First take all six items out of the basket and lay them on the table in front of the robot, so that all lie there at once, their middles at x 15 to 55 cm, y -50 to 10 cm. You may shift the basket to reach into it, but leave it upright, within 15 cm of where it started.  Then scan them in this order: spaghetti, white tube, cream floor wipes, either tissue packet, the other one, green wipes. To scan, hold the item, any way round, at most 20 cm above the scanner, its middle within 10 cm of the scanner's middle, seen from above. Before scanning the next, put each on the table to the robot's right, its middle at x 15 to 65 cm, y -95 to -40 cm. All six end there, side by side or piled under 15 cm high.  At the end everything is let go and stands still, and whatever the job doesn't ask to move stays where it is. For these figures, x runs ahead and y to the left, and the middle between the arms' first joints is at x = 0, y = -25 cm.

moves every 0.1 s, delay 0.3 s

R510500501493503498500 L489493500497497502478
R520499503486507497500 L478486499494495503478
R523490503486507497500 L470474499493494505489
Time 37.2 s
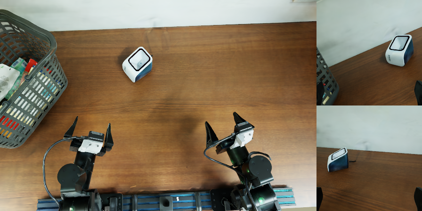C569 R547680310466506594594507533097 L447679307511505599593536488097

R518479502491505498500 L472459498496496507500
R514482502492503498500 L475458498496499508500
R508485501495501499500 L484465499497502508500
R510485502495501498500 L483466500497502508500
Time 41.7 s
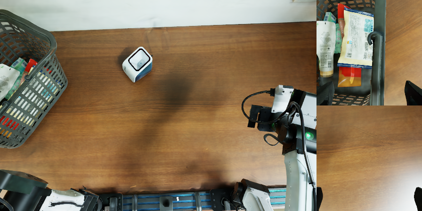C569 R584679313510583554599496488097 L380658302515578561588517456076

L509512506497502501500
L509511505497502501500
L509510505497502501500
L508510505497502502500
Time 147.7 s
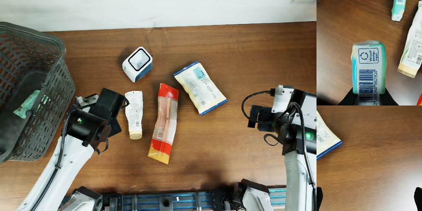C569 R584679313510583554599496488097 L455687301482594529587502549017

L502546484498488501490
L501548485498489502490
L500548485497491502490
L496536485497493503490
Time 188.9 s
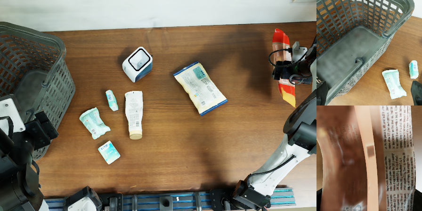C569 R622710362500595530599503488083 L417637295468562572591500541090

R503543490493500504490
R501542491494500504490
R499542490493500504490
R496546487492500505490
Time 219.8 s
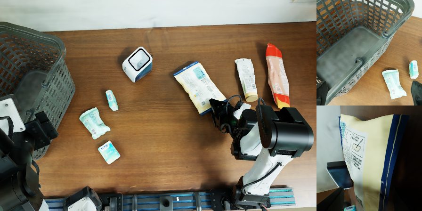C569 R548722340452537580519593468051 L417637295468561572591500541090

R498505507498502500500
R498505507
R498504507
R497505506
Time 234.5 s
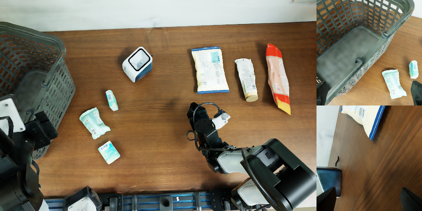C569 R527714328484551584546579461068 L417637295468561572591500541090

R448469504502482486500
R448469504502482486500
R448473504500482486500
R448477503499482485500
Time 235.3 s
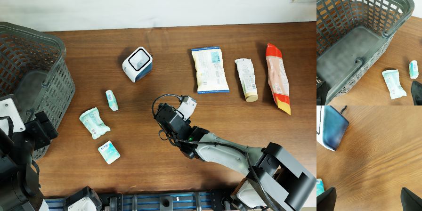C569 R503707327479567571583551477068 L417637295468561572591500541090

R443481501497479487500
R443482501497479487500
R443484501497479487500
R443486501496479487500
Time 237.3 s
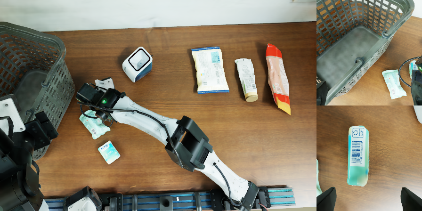C569 R456713334493590543594491533068 L417637295468561572591500541090

R491496500
R491494500500499503500
R491494500500499503500
R492494500500499503500
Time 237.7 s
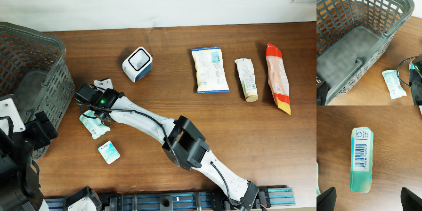C569 R455715334493590543594491534068 L417637295468561572591500541090

R492495500
R494496500
R496497499
R498499499
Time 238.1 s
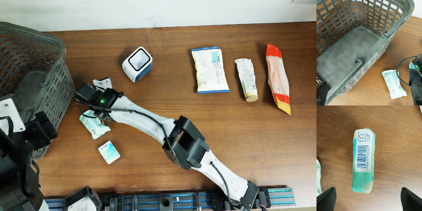C569 R454714335492590543594492534068 L417637295468561572591500541090

hold
hold
hold
hold
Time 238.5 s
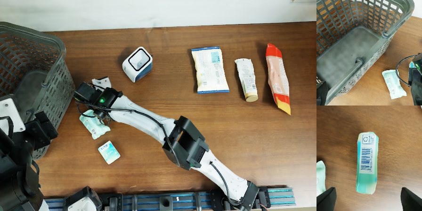C569 R453713335491590543594493534068 L417637295468561572591500541090

R497512506
R495521511
R496526512500500501500
R498524513
R501517513
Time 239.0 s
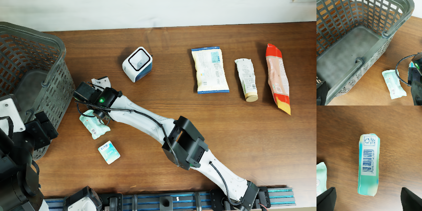C569 R452717336490590543594494535068 L417637295468561572591500541090

R503513509
R501511508
R499507508
R499505509
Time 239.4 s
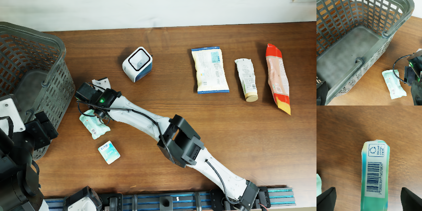C569 R451723338490590542594494535068 L417637295468561572591500541090

R499506510
R500507510
R500507510
R500505509
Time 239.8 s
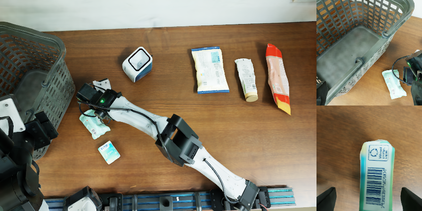C569 R451726339490590542594494535068 L417637295468561572591500541090

R500502507
R500500506
R501499506
R501499505
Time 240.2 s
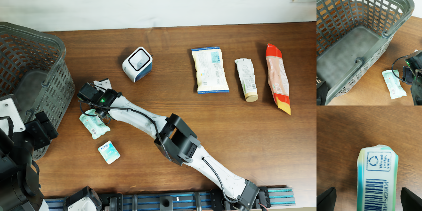C569 R451728340490590542593494535068 L417637295468561572591500541090

R501499505
R501499505
R502499504500501500460
R501499503500500500460
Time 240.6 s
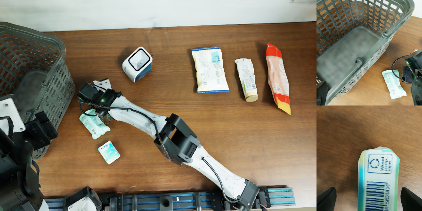C569 R450728340490590542594494535068 L417637295468561572591500541090

R500500501500500500460
R500501500500500500472
R500501499500500500479
R500501499500500500480
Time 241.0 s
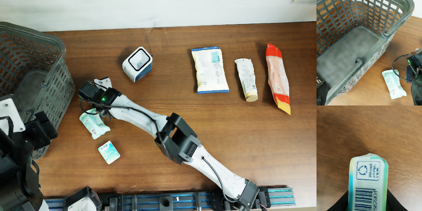C569 R451727342490590543594495534022 L417637295468561572591500541090

R500501499500500500480
R500501499500500500480
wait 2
R501501499
R501501499
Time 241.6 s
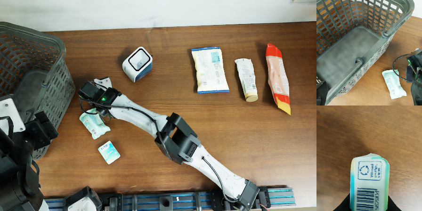C569 R450727342489590543594495534021 L417637295468561572591500541090

R501501499
R501501499
R501501499
R501501499
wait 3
R501492499
R501483499
R498469500501500501490
R493455502503499504490
R484436508507498510490
R481425509509497513490
R484413516512496515490
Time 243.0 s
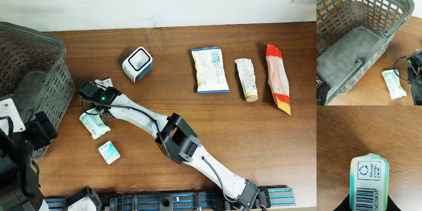C569 R452723341492591541594493535021 L417637295468561572591500541090

R487422514510497514490
R491416518512497515490
R505421531512499513490
R519425542512501511490
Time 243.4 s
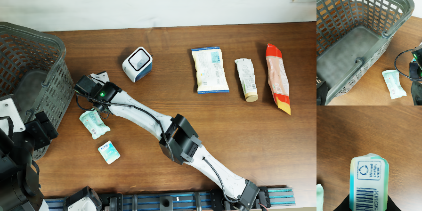C569 R449712343485588545593497537021 L417637295468561572591500541090

R518439534510502508490
R520448532510502507490
R519454529510501506490
R520458525509500504490
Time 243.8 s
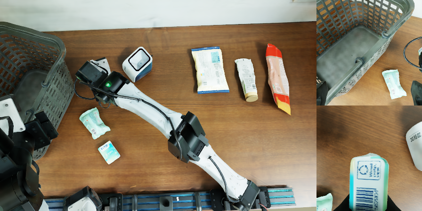C569 R453700353480583552593500536021 L417637295468561572591500541090

R527464528508501502490
R532469532508502502490
R530471529508502502490
R528472526507502501490
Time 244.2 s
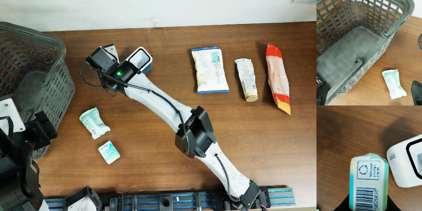C569 R458694361478579557594501535021 L417637295468561572591500541090

R523471521507501501490
R519471519507501502490
R517472516507501502490
R515472514507501502490
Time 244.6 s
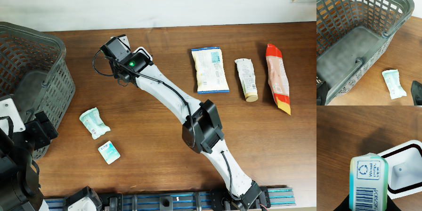C569 R467694371481577561595498532021 L417637295468561572591500541090

R513471511506501502490
R511471509506501502490
R510470509506501503490
R510470509506501503490
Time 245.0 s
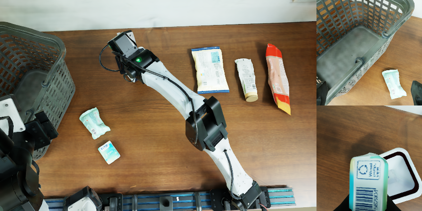C569 R472695375483576563595496531021 L417637295468561572591500541090

R510470509506501502490
R510470509506501502490
R508470507505501503490
R506471505505501503490
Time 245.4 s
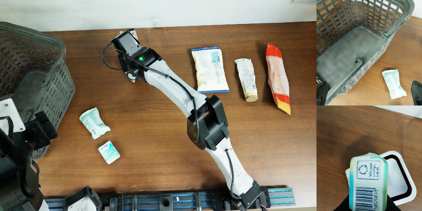C569 R474695377483575564595496530021 L417637295468561572591500541090

R504471504505501503490
R503471503505501503490
R503471503505501503490
R503471503505501503490
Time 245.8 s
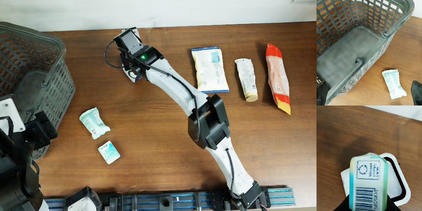C569 R475695378484575564595495530021 L417637295468561572591500541090

R503473503505501503490
R503481503503501502490
R502492502
R501501502
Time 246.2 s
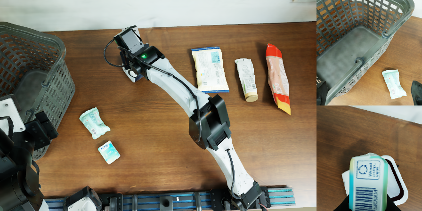C569 R475689378482572567595497530021 L417637295468561572591500541090

R500502501
R499501501
R499501501
R499502501
